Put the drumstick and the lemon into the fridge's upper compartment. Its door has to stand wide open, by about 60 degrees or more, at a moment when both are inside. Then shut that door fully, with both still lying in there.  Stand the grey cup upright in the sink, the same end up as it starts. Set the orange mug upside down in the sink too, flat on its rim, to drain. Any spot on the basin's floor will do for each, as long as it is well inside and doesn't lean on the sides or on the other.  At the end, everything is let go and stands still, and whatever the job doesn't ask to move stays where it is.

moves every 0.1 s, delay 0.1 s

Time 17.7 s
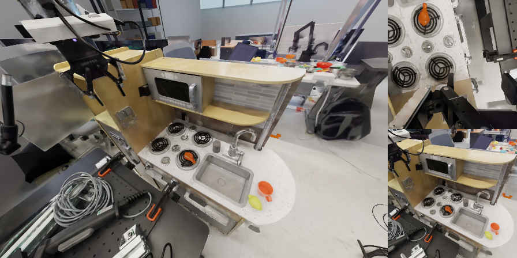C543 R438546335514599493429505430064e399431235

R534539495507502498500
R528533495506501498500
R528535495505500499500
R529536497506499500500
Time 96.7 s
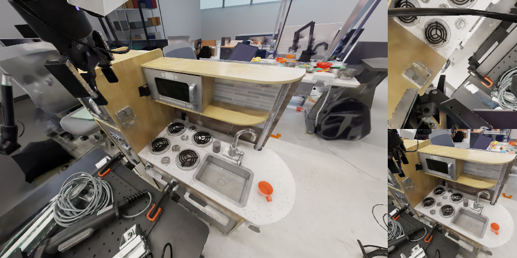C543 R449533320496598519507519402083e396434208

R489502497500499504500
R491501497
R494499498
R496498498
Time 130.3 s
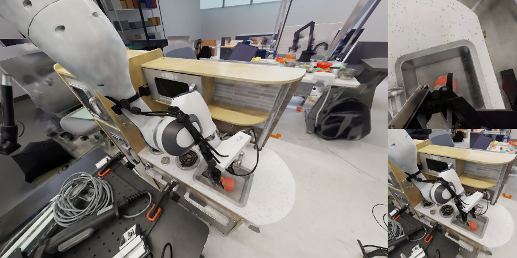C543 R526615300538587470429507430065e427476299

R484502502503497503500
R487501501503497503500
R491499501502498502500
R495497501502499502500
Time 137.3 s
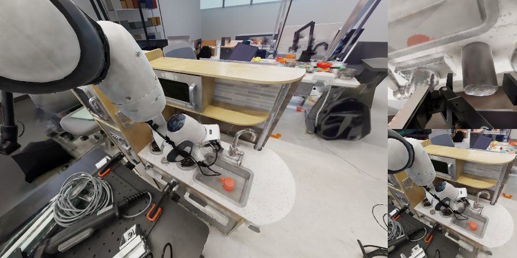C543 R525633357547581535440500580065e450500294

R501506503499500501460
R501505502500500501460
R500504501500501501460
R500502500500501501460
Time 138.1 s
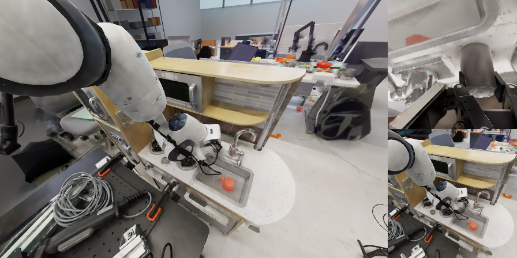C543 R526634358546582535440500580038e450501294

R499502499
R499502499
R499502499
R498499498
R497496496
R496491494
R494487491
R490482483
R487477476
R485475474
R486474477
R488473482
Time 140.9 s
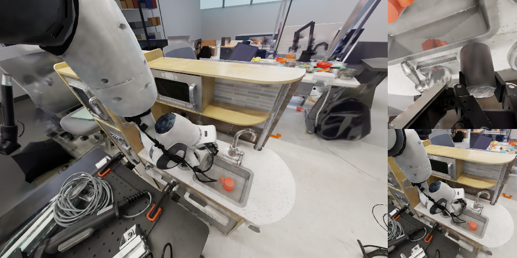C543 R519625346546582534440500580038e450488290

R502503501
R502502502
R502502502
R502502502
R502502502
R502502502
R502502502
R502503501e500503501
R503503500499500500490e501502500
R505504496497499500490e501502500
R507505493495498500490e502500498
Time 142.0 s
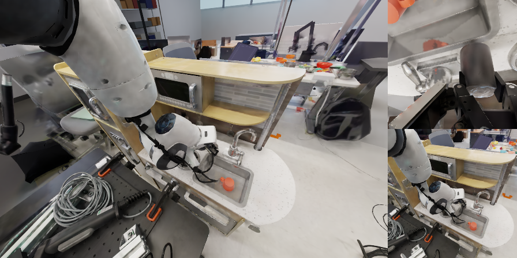C543 R519625346546582534440500580038e450488290

R508506488492496500490e503499497
R510507484490495501490e504497495
R511507481488494501490e505496494
R511507478487493502490e506495493
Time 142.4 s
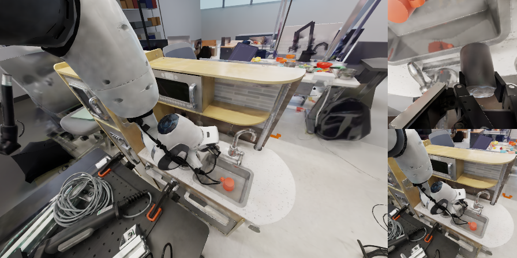C543 R522626343546583531438505578038e451488290

R509507477487492503490e506493491
R506507477487490504490e507492490
R504506476487489505490e508490488
R502505475487488507490e508488487
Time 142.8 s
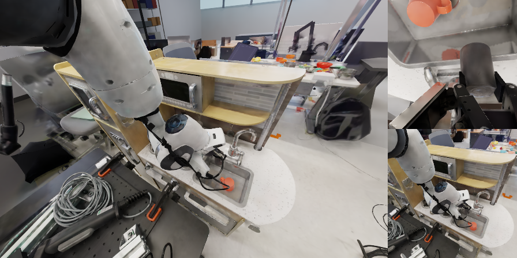C543 R525629336543587524432514572038e453488288

R500504476487486508490e508486486
R497502478488485509490e508485485
R494501479490484510490e508484484
R492500480491483511490e508484484
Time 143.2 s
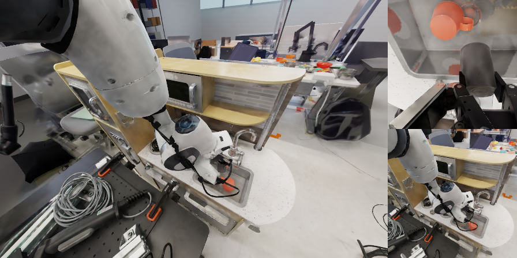C543 R527633328536592517423519561038e455487286

R490499482493482512490e507484484
R487498486495480512490e507484484
R485496492498479512490e506484484
R483495496500479512490e506484483
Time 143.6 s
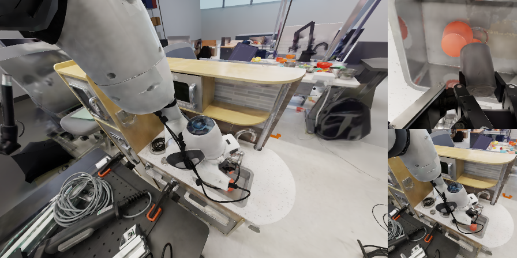C543 R527635321526596513413517546038e457485282

R482494499503478512490e506484483
R481493502505478511490e506485483
R481490506507478510490e506485483
R482488510509478509490e506485483
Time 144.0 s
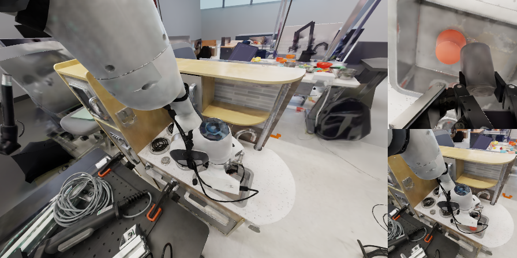C543 R524636318514598516404509528038e459483279

R482486513510479508490e505485483
R483484516512479507490e504485484
R484483518513480506490e504486484
R485481519514481505490e503486485
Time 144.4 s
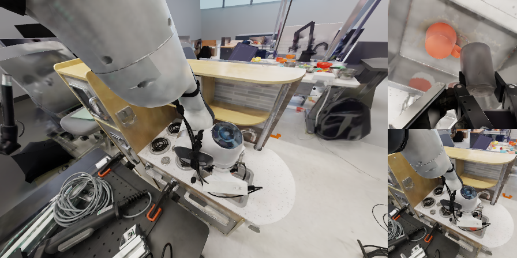C543 R521635319503597524400501509038e461481275

R487480520514483503490e503487485
R488480521514484502490e502487486
R488479521514485501490e502488487
R489480521514487501490e501488488
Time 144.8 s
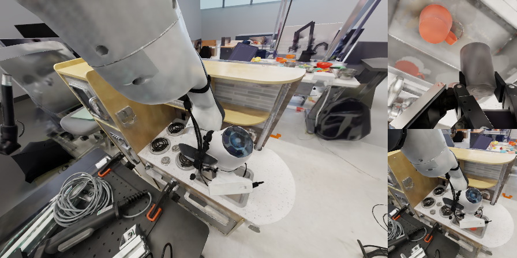C543 R519632322497595532400499493038e462479273

R490480520513488501490e501489489
R492481519512490500490e501490490
R493482517511492500490e500490491
R493484516509494500490e500491493
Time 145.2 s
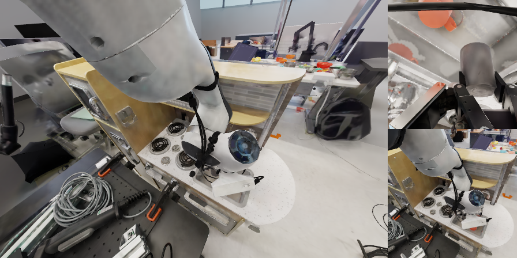C543 R518630324493592539401500483038e462479271

R493485514507496501490e499491494
R493486513506497501490
R493487512506498501490
R493487511506498501490
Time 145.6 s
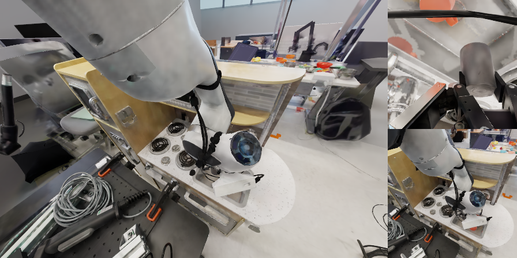C543 R518629325493591541402501481038e463478270

R493487511506498501490
R494489508505498501490
R496491504503499501490
R496495500
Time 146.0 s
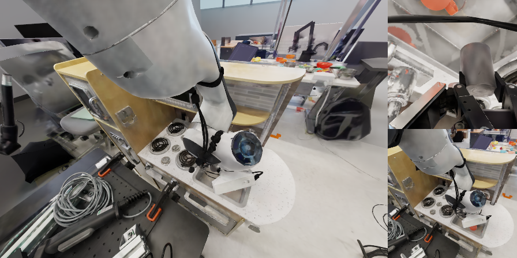C543 R517627328491589545402501479038e463477269

R495499498
R495501498
R497502498
hold
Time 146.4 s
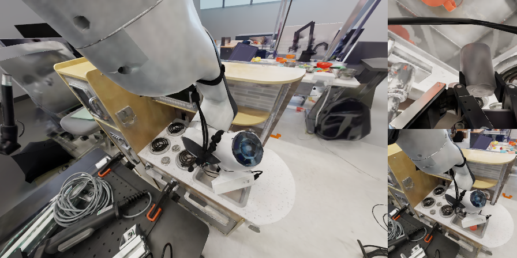C543 R516626328491588546402500479038e463476269

hold
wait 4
R502511501502499500490
R503521503504499501490
R504536505507499502490
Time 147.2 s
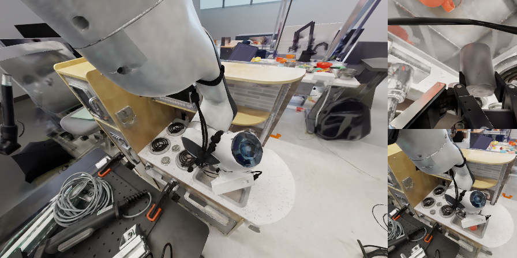C543 R516626328490588546402500479038e463477268

R505549508509498503490
R507549510509498502490
R509551511508499502490
R510551513507500502490
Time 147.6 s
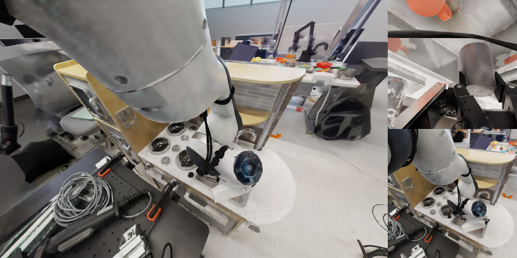C543 R515635327487585551403499477038e467484267

R509545513506500501490
R508541512505500500490
R507533511504500500490
R507526510503500500490
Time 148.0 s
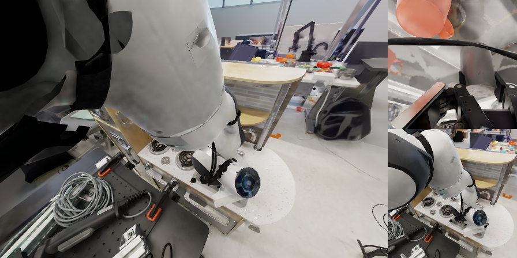C543 R516646328486583553403499476038e471494266

R507518509
R506513508
R505511507
R504510507
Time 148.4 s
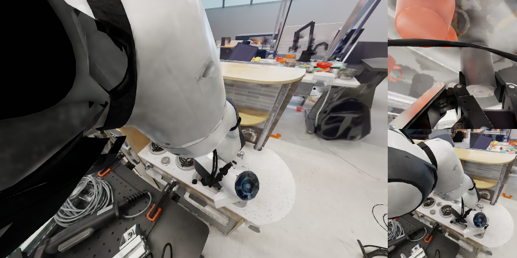C543 R517649329486583554403499476038e472498266

R503509505502500500522
R501508503501500500522
R501504501501500500522
R501501500500500500515
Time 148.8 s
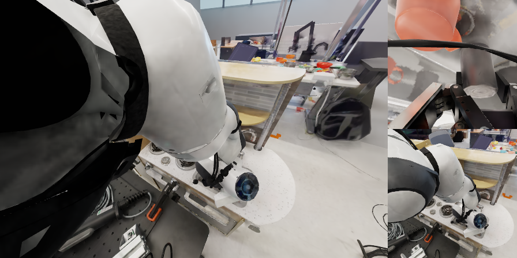C543 R517651330486582555403500476050e472501266

R501498500500500500505
R500497500
R499498500
R498498499
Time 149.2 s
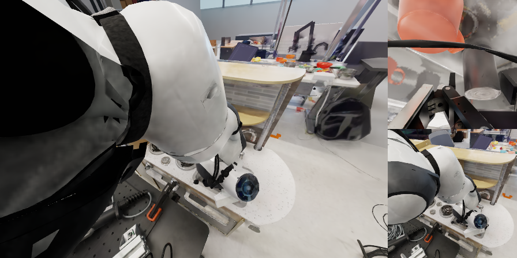C543 R518652331486582556403500476060e473502266

R498498499
R498498499
R498498499
R498498499
R499495497
R499492495
R500486492
R500481489
R500473484
R499467480498500500500
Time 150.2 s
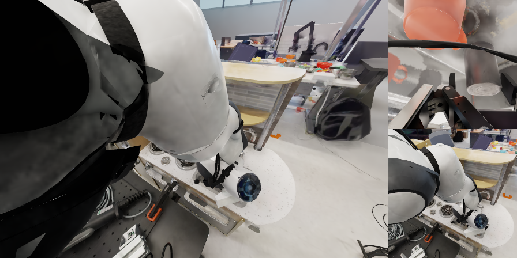C543 R519649330487582556403500477060e472499266

R498455474495499500508
R497446470493499500508
R494435467489499500517
R491428465485499500511
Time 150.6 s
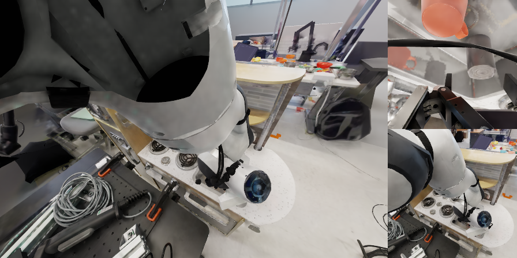C543 R521639325488583554403502477069e471490264

R488430467483499500517
R485434471483500500508
R485454479487500501507
R486473484491501501500
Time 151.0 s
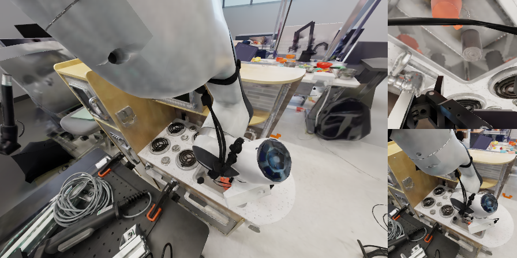C543 R522621318489589543403500475087e463473265

R488488488495501502500
R492497489496501502500
R495499491497501501500
R497498493497501501500
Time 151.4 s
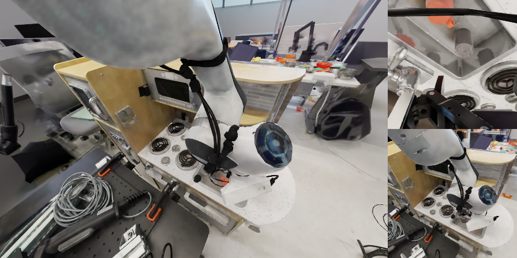C543 R519617316488591540403499475087e459467265

R498497496
R499496499
R499496501
R499498501
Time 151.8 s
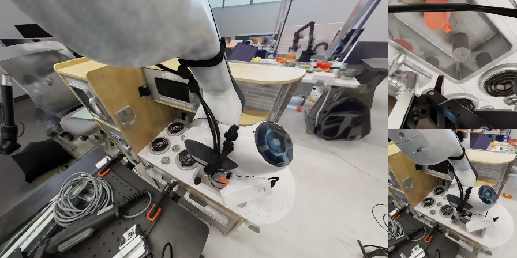C543 R519616314488592538403497476087e458467265

hold
hold
hold
hold
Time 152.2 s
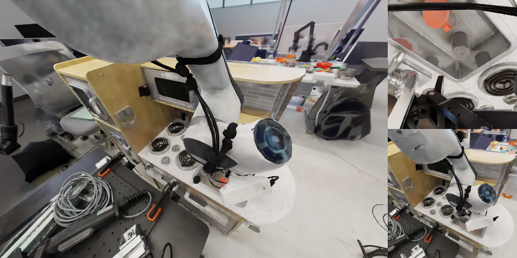C543 R518616314488592538403497476087e458466266

hold
hold
hold
hold
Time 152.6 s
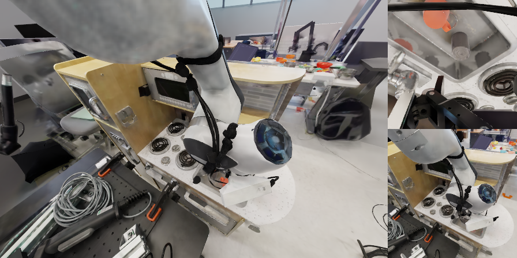C543 R518616314488592538403497476087e458466266

hold
hold
hold
hold
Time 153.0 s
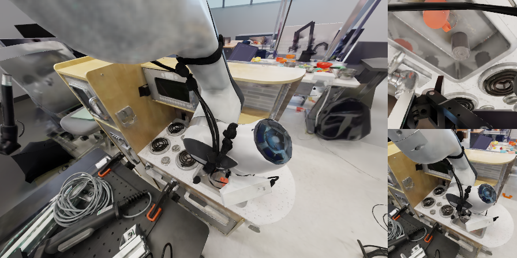C543 R518616314488592538403497476087e458466266

hold
hold
hold
hold
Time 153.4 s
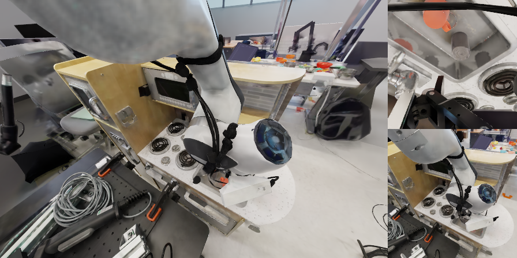C543 R518616314488592538403497476087e458466266

done
